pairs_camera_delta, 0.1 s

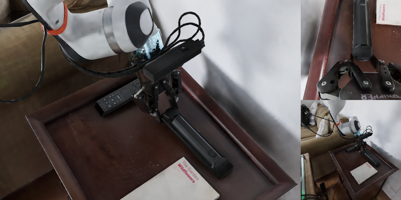R 41 33 949, 31 83 47, -76 51 -41, 50. Camera 784, 0 -63 -78

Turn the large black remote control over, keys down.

position x=-4 y=-1 z=+5 rotation rx=+1.3 ry=-1.4 rz=+0.1 grip=-40
